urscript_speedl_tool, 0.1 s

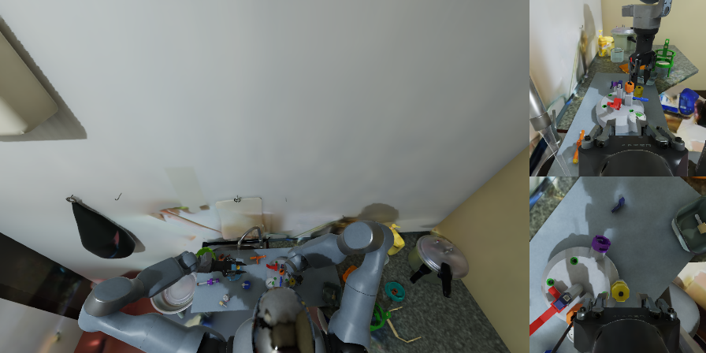R 146 1175 362, 1 100 0, 66 -1 -75, 47. L -111 1092 396, 86 50 9, 11 0 -99, 34. Camera 1313, 0 72 70, 100 1 0

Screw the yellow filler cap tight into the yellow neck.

speedl(in_tool([0.002, -0.001, 0.010, 0.00, 0.00, 0.00]), a=5) # right
rq_move(137) # right
speedl(in_tool([0.000, 0.000, 0.000, 0.00, 0.00, 0.00]), a=5) # left
rq_move(171) # left
